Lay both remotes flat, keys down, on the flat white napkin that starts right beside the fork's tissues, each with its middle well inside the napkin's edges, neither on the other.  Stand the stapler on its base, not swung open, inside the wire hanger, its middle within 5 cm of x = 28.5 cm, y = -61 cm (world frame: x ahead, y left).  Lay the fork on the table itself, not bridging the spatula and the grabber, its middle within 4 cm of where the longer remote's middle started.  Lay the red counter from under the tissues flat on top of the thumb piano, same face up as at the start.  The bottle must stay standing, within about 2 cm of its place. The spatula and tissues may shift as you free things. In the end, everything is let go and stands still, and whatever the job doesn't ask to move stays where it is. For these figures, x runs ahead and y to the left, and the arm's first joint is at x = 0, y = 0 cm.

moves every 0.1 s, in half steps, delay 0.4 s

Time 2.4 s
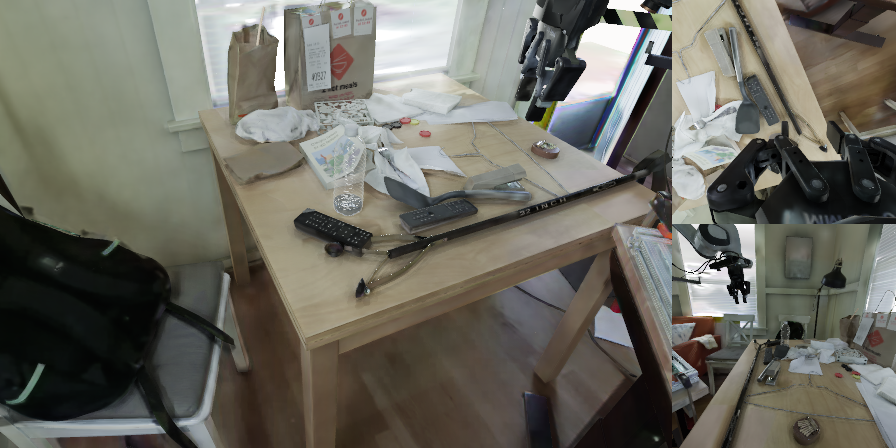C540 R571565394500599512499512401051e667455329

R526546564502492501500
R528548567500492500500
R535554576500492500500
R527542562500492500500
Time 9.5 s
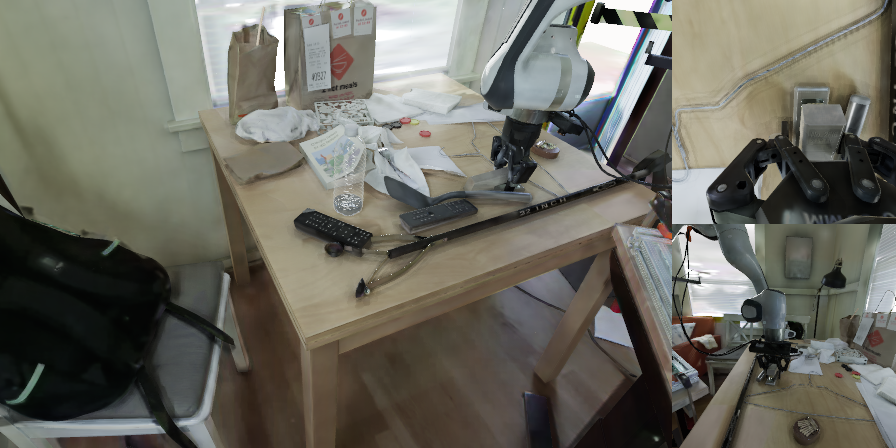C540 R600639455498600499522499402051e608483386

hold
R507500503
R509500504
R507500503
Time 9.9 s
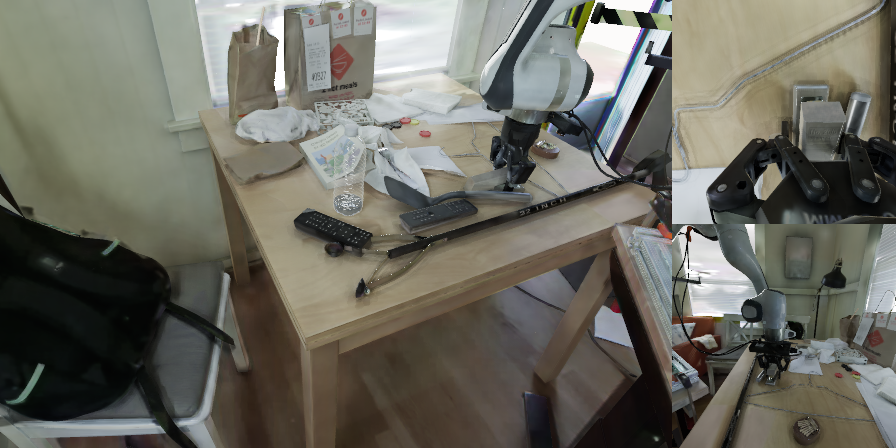C540 R599639455499600499520499402051e608483386

R506500502
hold
hold
hold
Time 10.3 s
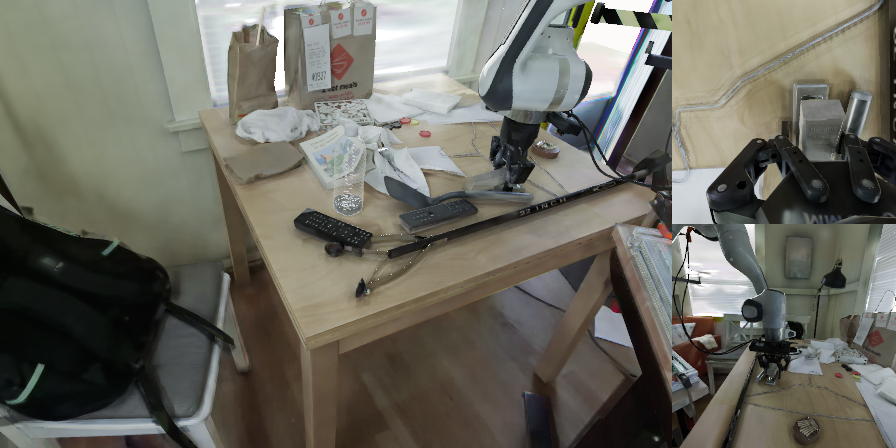C540 R600639455500600499520499402051e607483386

hold
R499500497500500500460
R499500497500500500460
R499500497500500500460
R501500498500500500462
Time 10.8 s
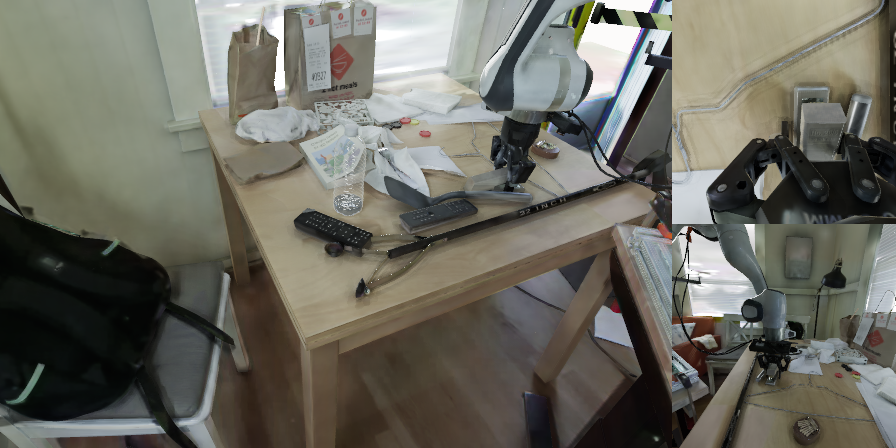C540 R600639455500600499520499402051e607483386

R501500498500500500462
R501500498500500500462
hold
hold
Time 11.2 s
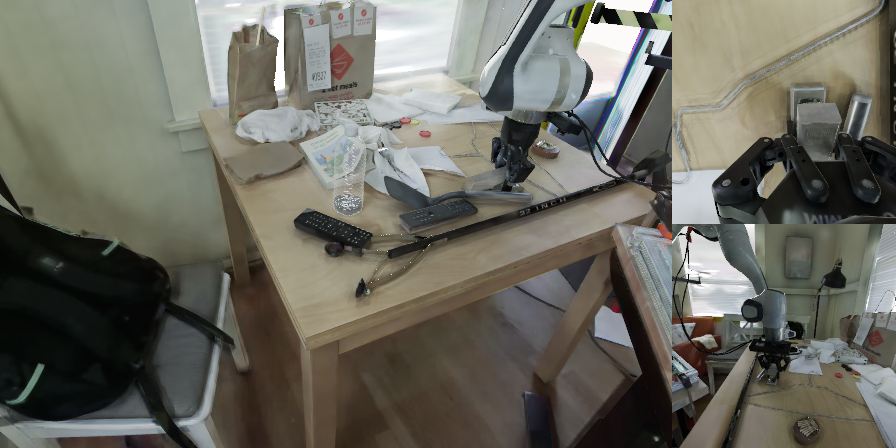C540 R600639455500600500520499402039e607483386

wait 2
R503458510
R505416521
R505410530499516502490
R503412531498532506490
R503432531495544507490
R506454535496548505490
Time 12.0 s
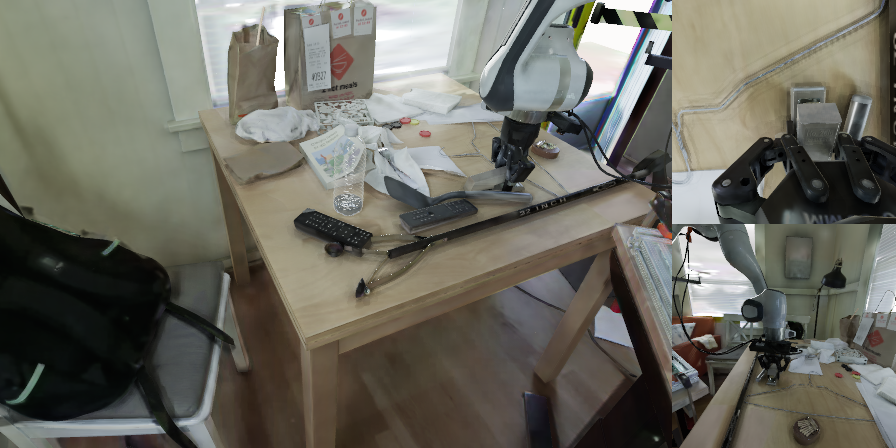C540 R601637457502600501520500402039e607482385

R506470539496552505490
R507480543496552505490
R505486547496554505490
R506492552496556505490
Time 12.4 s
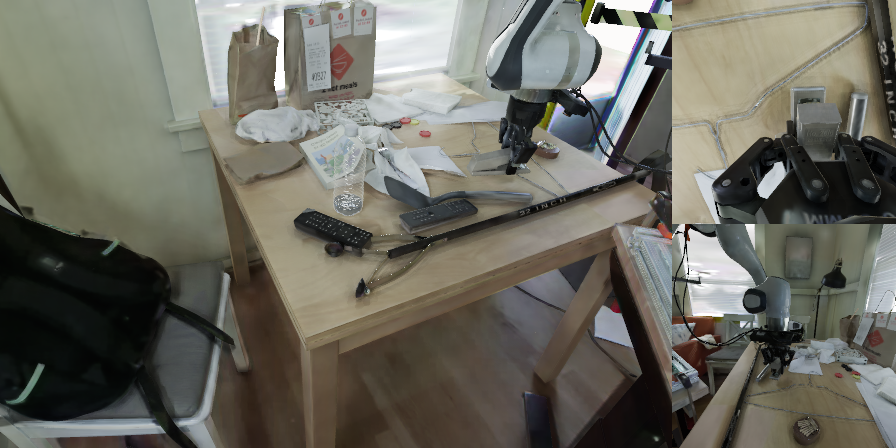C540 R603628462502600502502502400039e608479382

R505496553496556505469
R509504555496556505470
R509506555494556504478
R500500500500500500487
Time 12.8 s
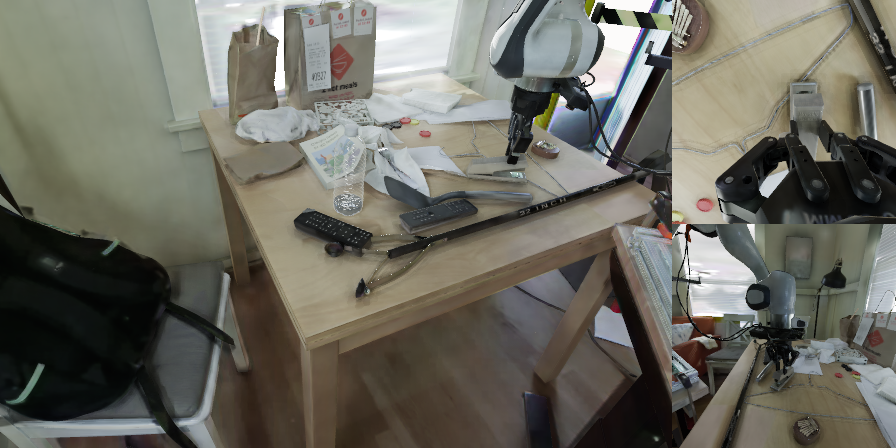C540 R606625468502600502475502403031e608479383

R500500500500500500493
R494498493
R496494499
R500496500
